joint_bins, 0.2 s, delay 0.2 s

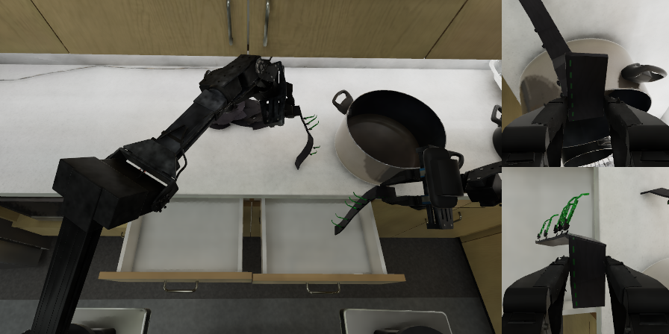R joints -23 -7 39 -141 -62 41, 302 -299 268, 23 50 -84, 97 -1 26, 27. L joints -33 51 -49 -19 59 -110, 534 -112 257, 23 -49 -84, 96 -1 27, 27. Camera 97 -4 766, 46 -1 -89, 1 -100 1

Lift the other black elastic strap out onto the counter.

134 126 129 129 131 134 49 134 126 142 127 124 137 52
